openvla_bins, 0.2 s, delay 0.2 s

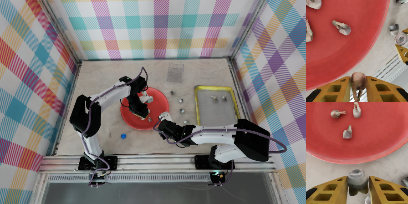R 53 142 932, -37 -9 93, 87 -39 31, 23. L -55 80 922, 32 69 64, 75 22 -62, 17. Camera 946, -2 -50 -86

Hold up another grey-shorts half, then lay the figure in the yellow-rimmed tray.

137 119 137 144 116 125 0 147 117 132 130 137 126 0
